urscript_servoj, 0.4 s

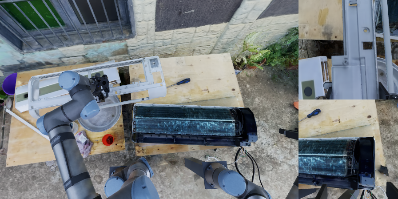R joints -123 -61 -106 -94 111 -28, 244 -504 411, 33 22 -92, -1 -97 -23, 87. L joints -61 -86 -104 -77 77 111, 510 359 280, 16 -18 -97, -98 -14 -14, 67. Camera 214 119 1143, 27 -1 -96, -5 -100 0
servoj([-2.1402, -1.0621, -1.8442, -1.6413, 1.9382, -0.4960]) # right
rq_move(1) # right
servoj([-1.0701, -1.5050, -1.8076, -1.3393, 1.3370, 1.9309]) # left
rq_move(61) # left

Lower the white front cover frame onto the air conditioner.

servoj([-1.3448, -1.3084, -1.9889, -1.2964, 1.3496, 1.7291]) # left
rq_move(176) # left
